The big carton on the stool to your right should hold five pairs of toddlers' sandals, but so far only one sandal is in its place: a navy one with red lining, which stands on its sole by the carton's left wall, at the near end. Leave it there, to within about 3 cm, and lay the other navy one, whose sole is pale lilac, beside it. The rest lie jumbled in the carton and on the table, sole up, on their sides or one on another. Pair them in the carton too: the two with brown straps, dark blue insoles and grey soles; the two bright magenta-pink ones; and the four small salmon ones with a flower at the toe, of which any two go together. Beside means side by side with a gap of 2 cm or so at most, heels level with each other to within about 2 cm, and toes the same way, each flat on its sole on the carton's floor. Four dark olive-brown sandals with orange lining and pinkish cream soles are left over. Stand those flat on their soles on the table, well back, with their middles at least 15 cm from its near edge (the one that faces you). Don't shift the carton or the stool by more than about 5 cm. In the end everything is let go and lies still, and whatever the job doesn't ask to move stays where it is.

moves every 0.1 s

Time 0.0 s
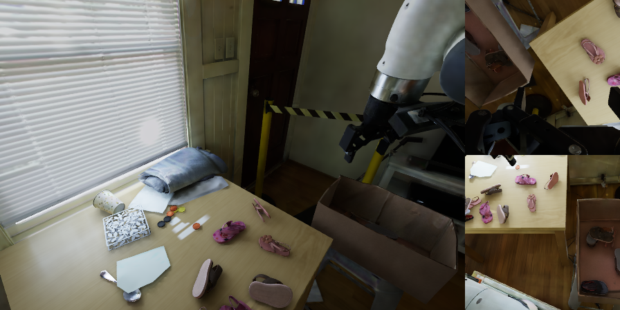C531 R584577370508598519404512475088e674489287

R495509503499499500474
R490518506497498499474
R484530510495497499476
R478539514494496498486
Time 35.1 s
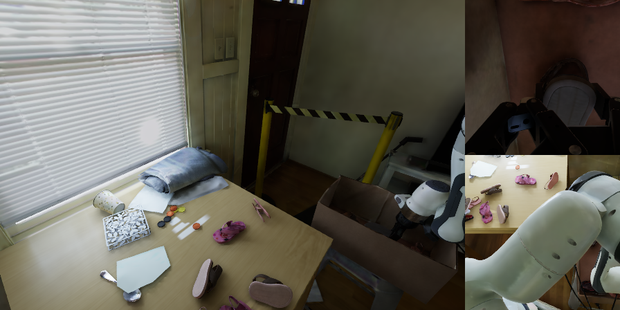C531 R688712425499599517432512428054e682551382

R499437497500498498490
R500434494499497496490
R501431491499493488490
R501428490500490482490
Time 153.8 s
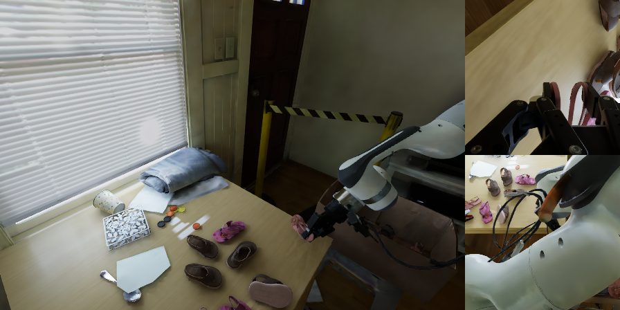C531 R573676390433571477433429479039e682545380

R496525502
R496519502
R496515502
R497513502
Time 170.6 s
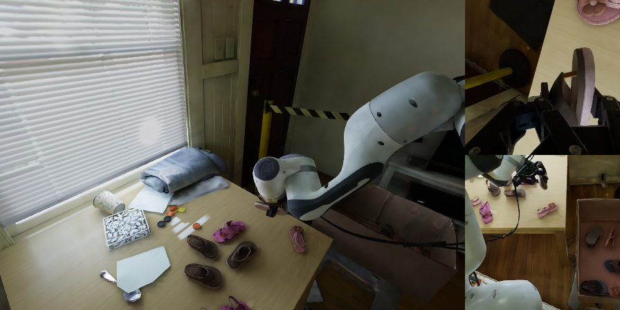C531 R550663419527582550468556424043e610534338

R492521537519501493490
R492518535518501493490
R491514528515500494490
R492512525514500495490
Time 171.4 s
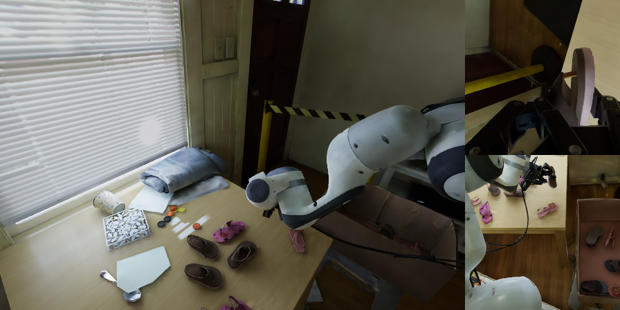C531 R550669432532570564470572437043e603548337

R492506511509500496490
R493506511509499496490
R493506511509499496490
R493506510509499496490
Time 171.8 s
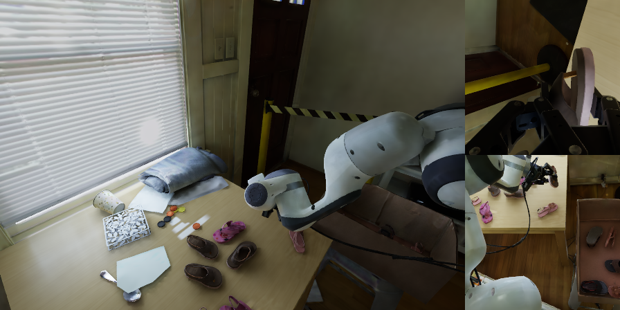C531 R550670434533567567471574440043e602551337

R493506508508500497490
R493505506507500497490
R493503504506499497490
R494502503505499497490
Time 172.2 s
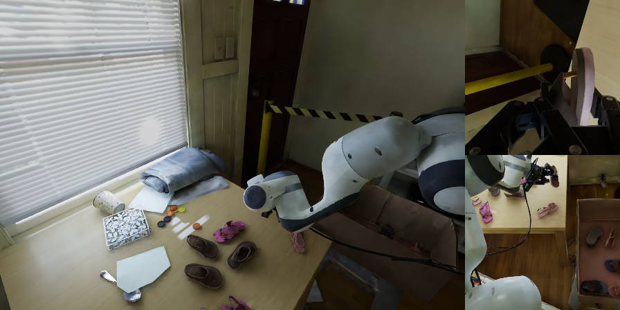C531 R550671435533566568471576441043e602553336

R494502503505499497490
R494502503505499497490
R494503502504500498490
R495503501503500499490
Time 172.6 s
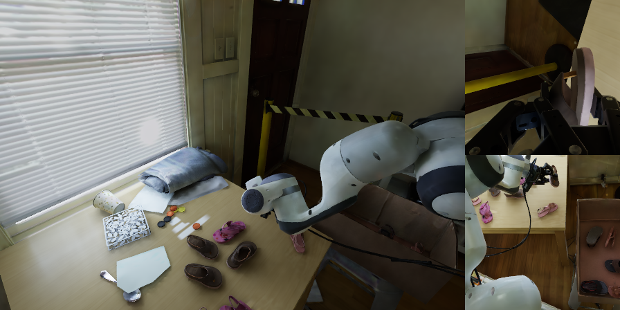C531 R549671435534563570473578444043e601555336

R497502501
R499500502
R501499502
R502498501
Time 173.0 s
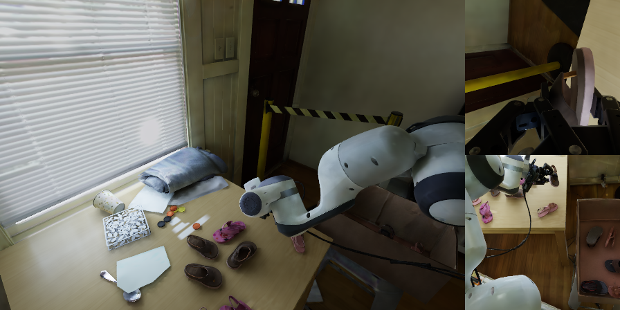C531 R548672436535561571473579445043e600557335

R502499500
R502500499
R501500498
R501500498
R501500498
R501500498
R501500498
R501500498
R501500498
R501500498
R501500498
R501499498
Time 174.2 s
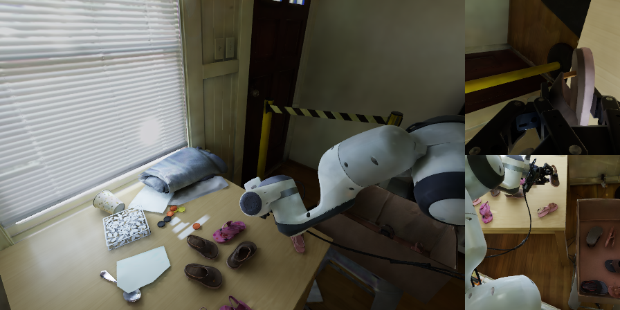C531 R548672436535561571473579445042e601557336

R501499499
hold
hold
hold
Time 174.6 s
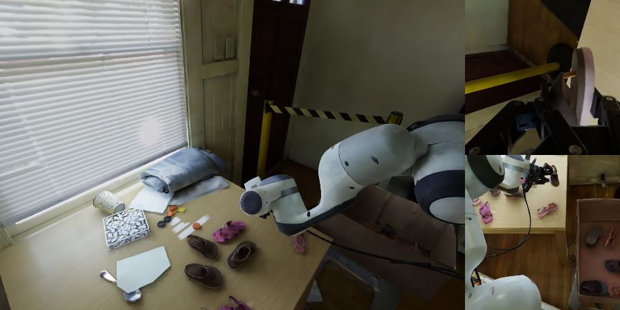C531 R548672436535562571473579445042e601556336

hold
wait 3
R499509500
R499518500
R499524501
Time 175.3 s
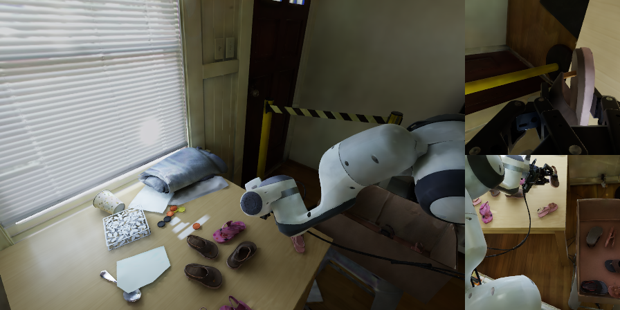C531 R549673435535562570473578444042e601557336

R498528502
R497528504
R494524506
R492522507
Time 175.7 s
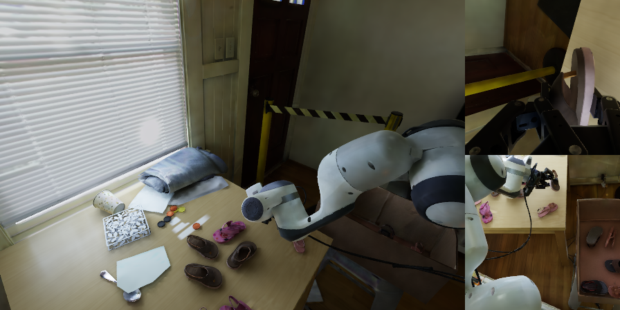C531 R550678434536562569474578443042e600559336

R491520507
R491517507
R491515506
R491512506
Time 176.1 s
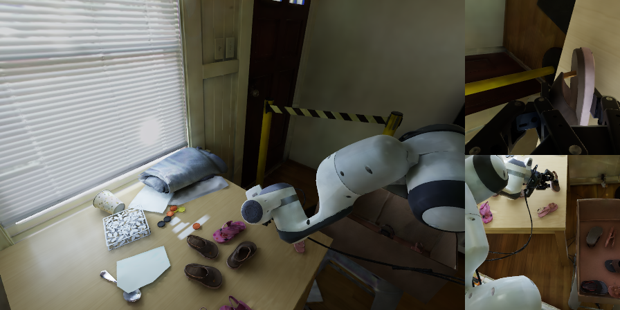C531 R550681434536562570474578443042e600562337

R492510506
R492509506
R494507507502500502527
R495505507502500502527
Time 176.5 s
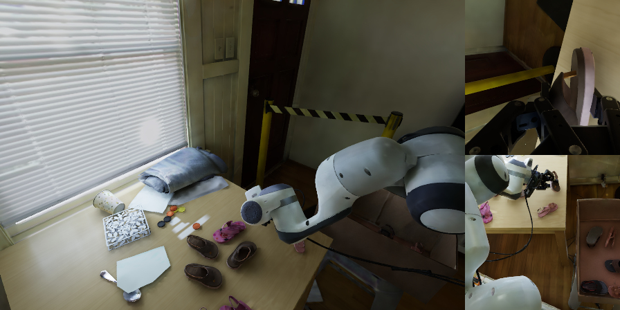C531 R550682435535562570474578444046e600563337

R496501507501500501527
R497498508501500501520
R497497507501499501511
R496498505
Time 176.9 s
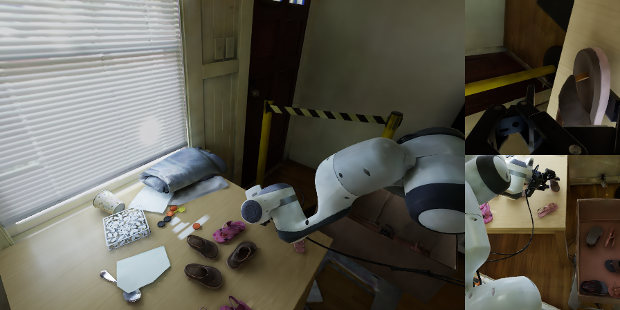C531 R550682436535562570473578444069e601564338

R496498503
R496498503
R496498503
R496498503
R497498503
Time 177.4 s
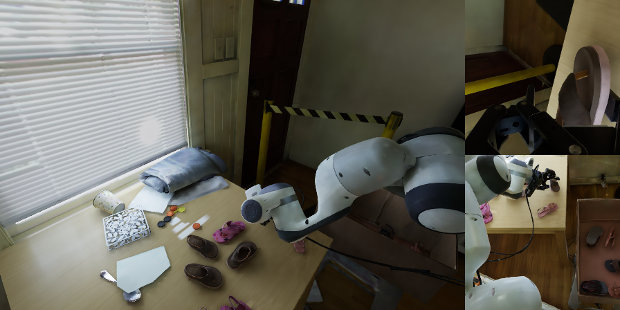C531 R549681436535562570473578444069e601564338

R498499502
hold
hold
hold
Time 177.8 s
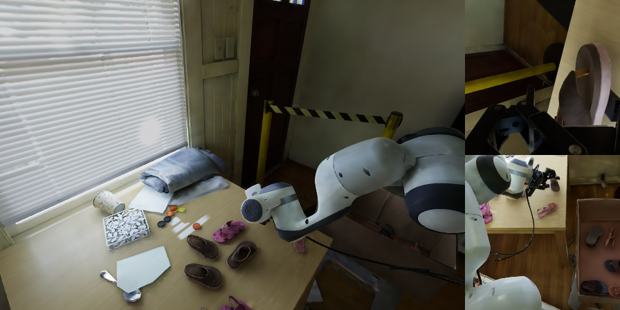C531 R549681437534562571473578444069e601564338

hold
R497493493497500501500
R494485487493500503500
R493473476487501506500
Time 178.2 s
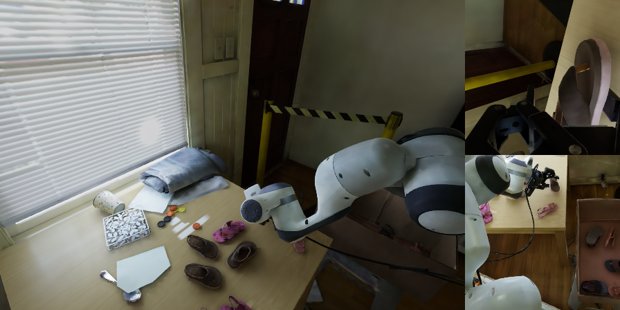C531 R547681436532563571473578443069e601563337

R494462465481501508500
R505463461478505511493
R516467462478508513493
R524477466479513515495
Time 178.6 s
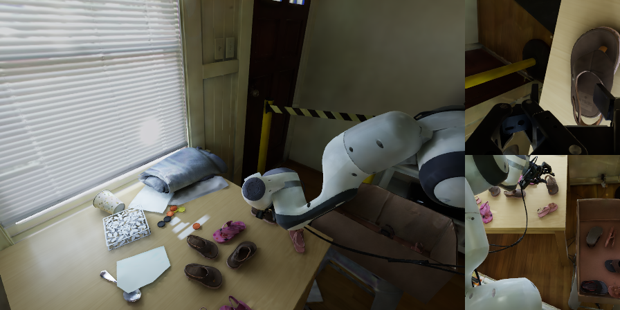C531 R544673431528574561465567435062e603552339

R527485469479516516500
R526490471480518515500
R524491472480519515500
R522491473481519514500
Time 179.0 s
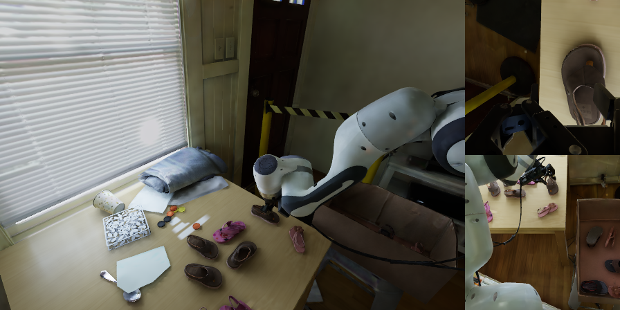C531 R550671427524588541442547433062e610541345

R521490473481520514500
R522490474481520513500
R523489474481521512500
R523489475481521511500
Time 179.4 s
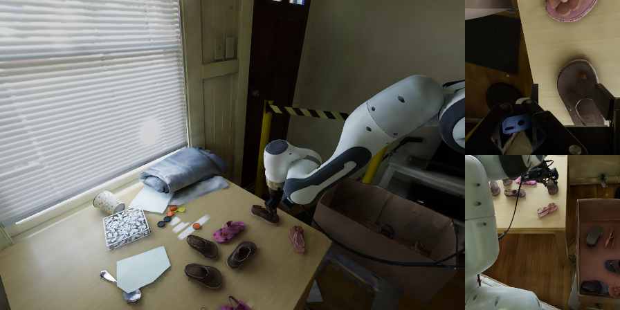C531 R556671424519596522424529441062e617537351

R524488475481521510500
R525488474480521508500
R526487473480521507500
R525486472479521505500
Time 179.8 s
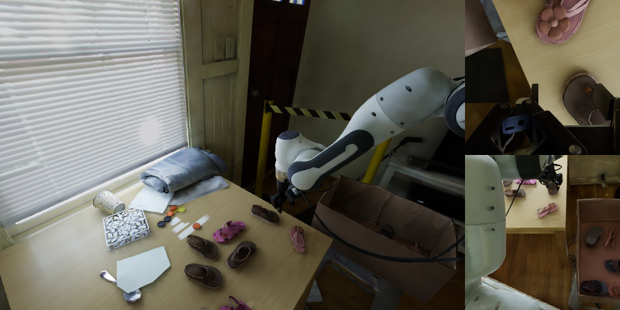C531 R562671422513599502411512456062e624535357

R524485473480520504500
R518485475484515503500
R514485476486513502500
R512485476487511501500
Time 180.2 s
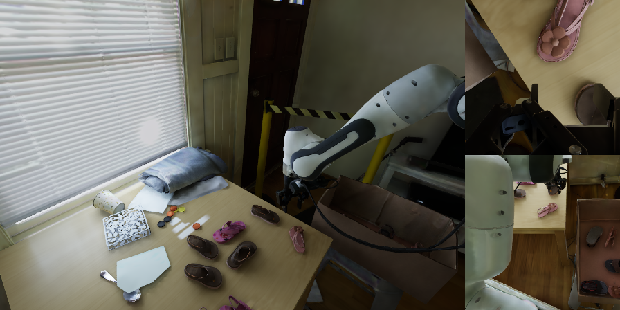C531 R567671420508599488405504471062e629534361

R511485476487511501500
R509485479489508501500
R509485481489508500500
R509484482489509500500
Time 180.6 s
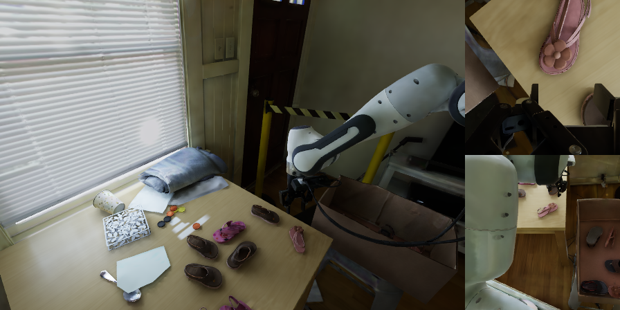C531 R570671418506598479402502478062e631534362

R506484483491507500500
R505484485491507500500
R504484485492507500500
R502485486493506500500
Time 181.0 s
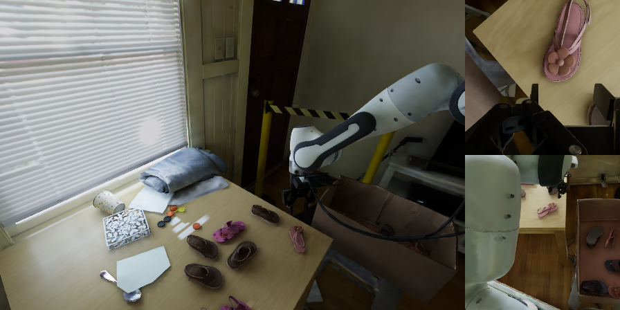C531 R572670417505596474401501483062e633534363

R500485487494504500500
R499485487495503500500
R498486487495503500500
R498486488495502500500
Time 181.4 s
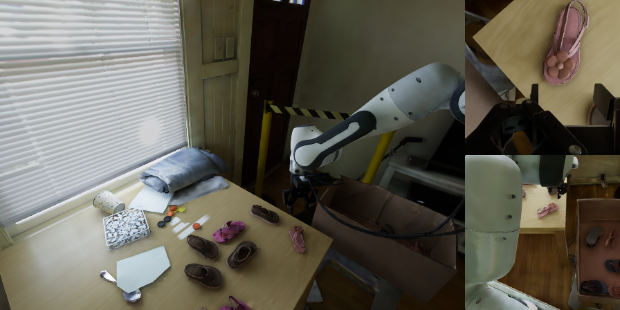C531 R572670415505596472401500485062e633534364

R499487491497502500500
R501490494
R502494496
R503499496
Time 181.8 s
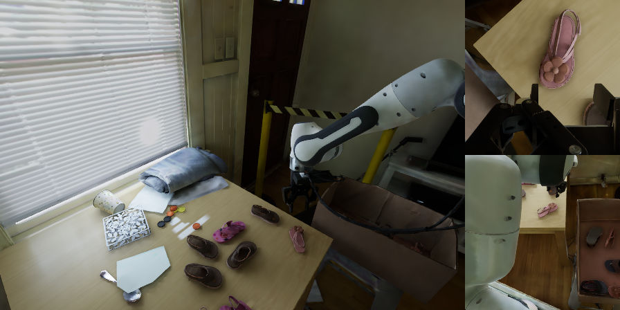C531 R571666414504595470401500487062e634532363

R503502497
R502502498
R501502499
hold
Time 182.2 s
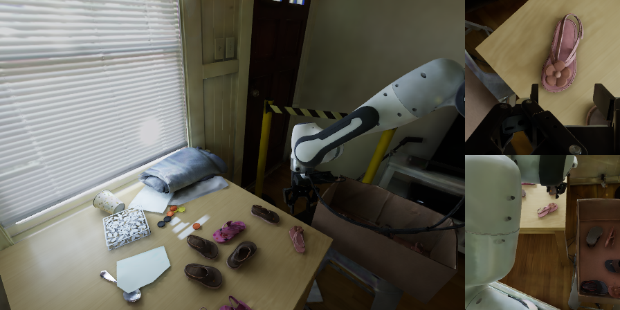C531 R572667413505595469401500487062e634532363

hold
R499500502
R499500502
R499501502
R499501502
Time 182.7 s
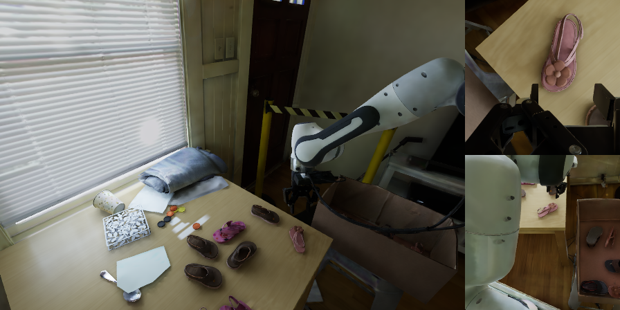C531 R572667413504595469401500487062e634531363

R499501502
hold
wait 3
R501509498
R501518496
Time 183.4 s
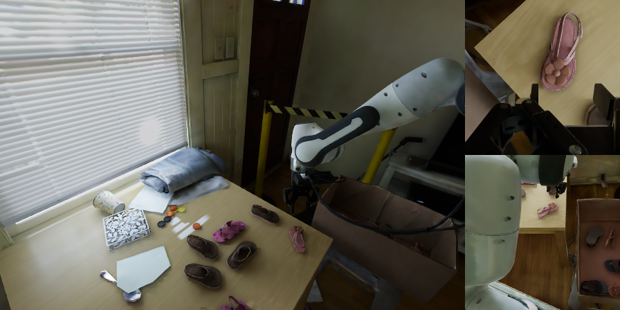C531 R572667413504595470401500487062e634532363

R502528494
R501537493
R500539493
R499537495
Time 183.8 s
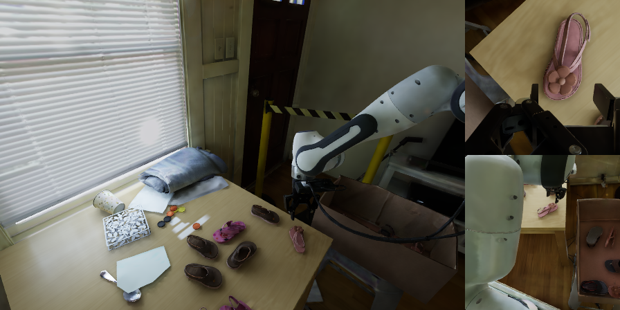C531 R573675410504595469401500487062e634534364

R498533496
R497529497
R496522499
R496519500
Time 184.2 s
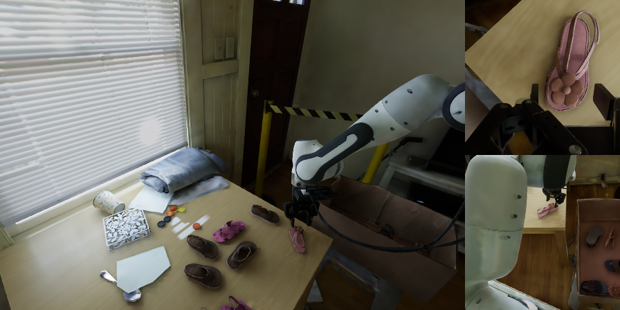C531 R574681409503595469401499488062e633538366

R496518501
R496517501
R496518502
R496515502
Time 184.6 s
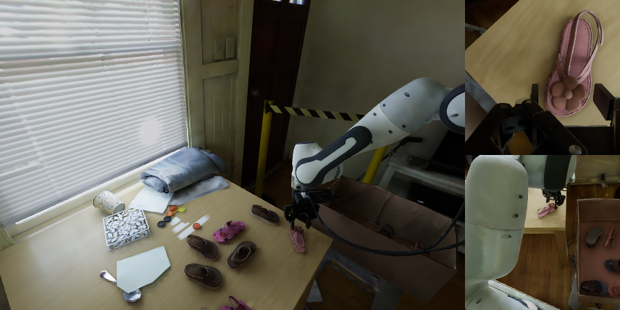C531 R574684408503595469401499488062e632539366

R496515503
R496516503
R496516503
R496514503
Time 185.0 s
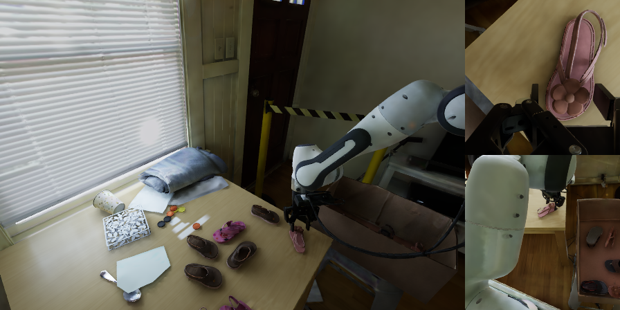C531 R574686407503595469401499488062e632540366

R496512504
R496510505
R495509505
R495508505
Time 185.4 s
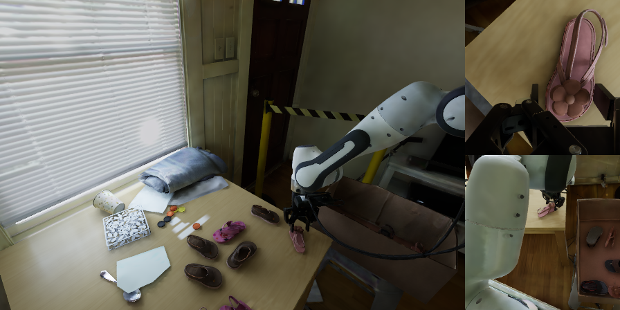C531 R574687407503595469401499488062e632541366

R496508505
R498506504500498499460
R501504503500498499460
R502501502500499499460
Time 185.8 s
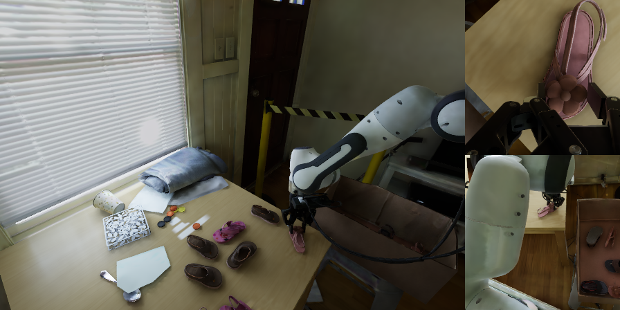C531 R572689408503595470401499487045e630544367

R503499500499499499460
R503497499499499499460
R503498498499499499462
R502498498499500500462
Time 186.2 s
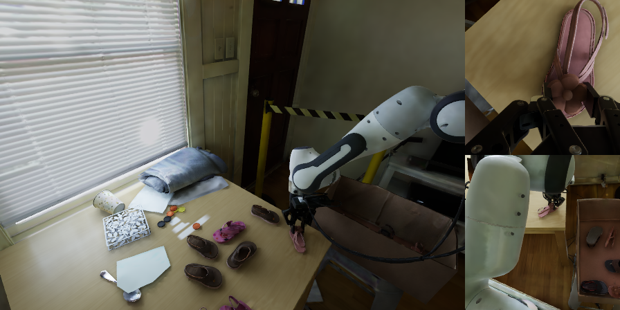C531 R573689409504595470401500486038e630544367

R501498498499500500463
R501498499
R500498499
R500498499
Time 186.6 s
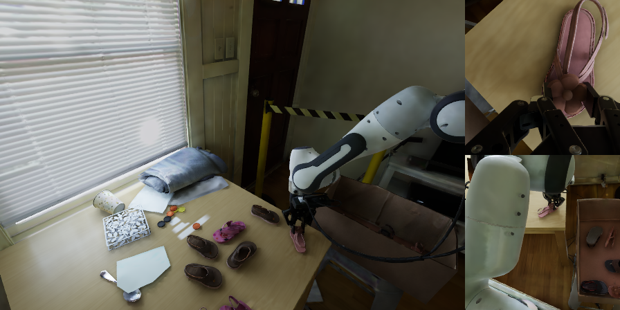C531 R573689408505595469401500486037e630544367

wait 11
R499498499
R499499499
R500499499
hold
hold
R500490500
R500480501
R505465503
R510453504
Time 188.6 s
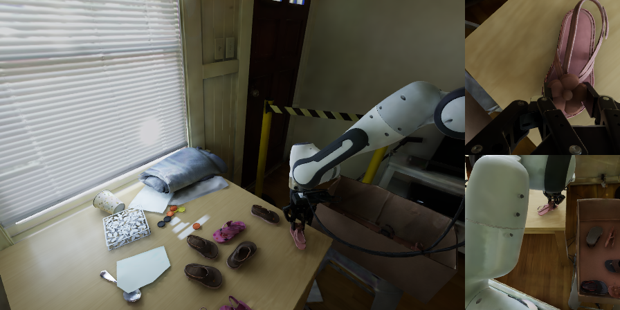C531 R573684410504595469401500486037e632540366

R524446503500503500490
R535443502501505500490
R550445500501507500490
R559448499501507500490
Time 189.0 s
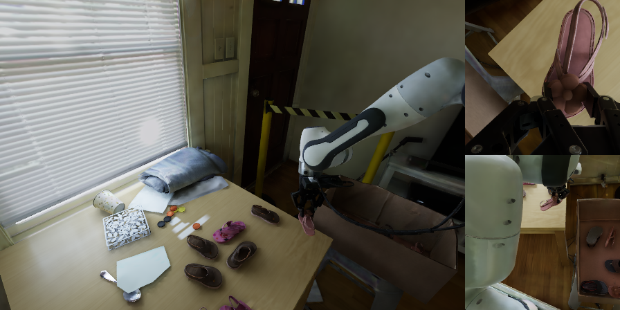C531 R582668413502595469400500491037e639528363

R560459497500507500490
R558469497501506500490
R553477497501505499490
R537486497501503499490
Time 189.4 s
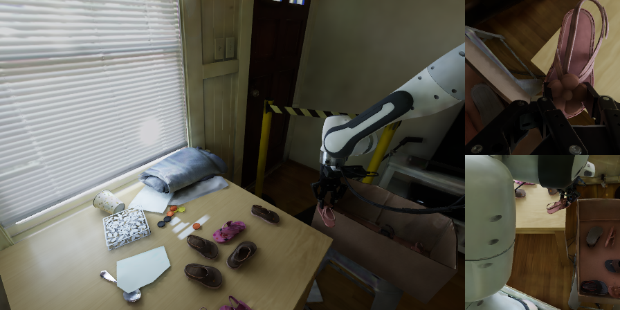C531 R599658413501595468400500497037e648517359

R535490500502504500490
R536492502502505500490
R542492505503506500490
R533494506503505501490
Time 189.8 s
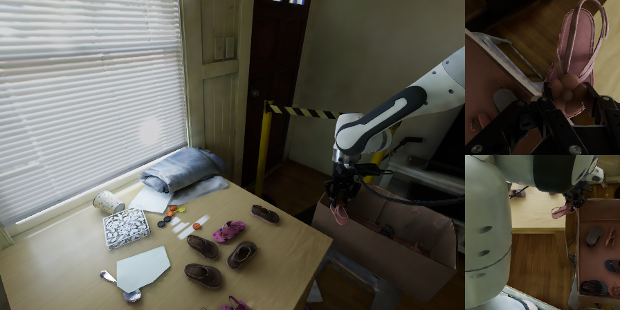C531 R610656412500594467400501502037e652513357

R535495507504505501490
R536496508504505501490
R542497509504506501490
R532497509504505501490
